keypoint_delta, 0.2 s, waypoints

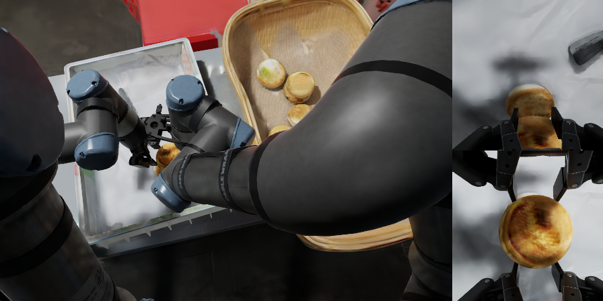R -107 805 380, -7 100 1, 10 0 100, 48. L -206 799 390, 24 97 -2, 10 -1 99, 49. Camera 894, -1 89 45, 100 1 0

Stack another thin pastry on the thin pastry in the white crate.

R493510498498500497499500506 L494513498499500495500499504
